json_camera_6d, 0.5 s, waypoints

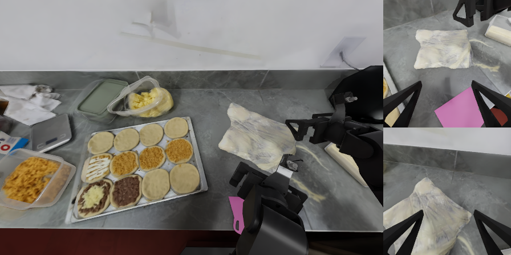R 370 -25 450, -17 -39 91, 98 -19 10, 99. L 189 129 362, 38 -19 91, 87 42 -27, 99. Camera 493, -1 -54 -84
{"right": {"position": [0.370, -0.025, 0.450], "rotation": [-0.132, -0.901, -0.413, 0.977, -0.189, 0.100], "gripper": 0.099}, "left": {"position": [0.189, 0.129, 0.362], "rotation": [0.330, -0.888, -0.320, 0.866, 0.420, -0.273], "gripper": 0.099}}

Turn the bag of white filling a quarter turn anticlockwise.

{"right": {"position": [0.372, -0.026, 0.449], "rotation": [-0.124, -0.902, -0.413, 0.978, -0.182, 0.103], "gripper": 0.100}, "left": {"position": [0.187, 0.135, 0.364], "rotation": [0.323, -0.894, -0.310, 0.868, 0.410, -0.281], "gripper": 0.100}}
